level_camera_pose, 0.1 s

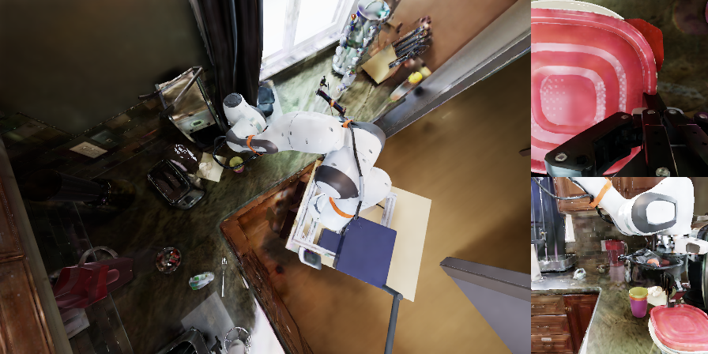R -118 878 414, 0 100 0, -80 0 -60, 3. Camera 988, 0 97 23, 100 0 0
R470719353500600500420500440003

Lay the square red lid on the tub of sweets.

R471719353500600500420500440000
